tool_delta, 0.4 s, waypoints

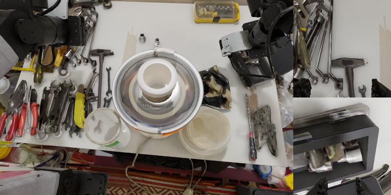R 304 515 338, 24 93 29, -15 -26 95, 27. L -213 414 340, 6 78 62, 100 0 -9, 56. Camera 600, -4 94 33, 100 4 0

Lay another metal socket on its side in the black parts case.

R573560484469536545499 L500500500500500500501
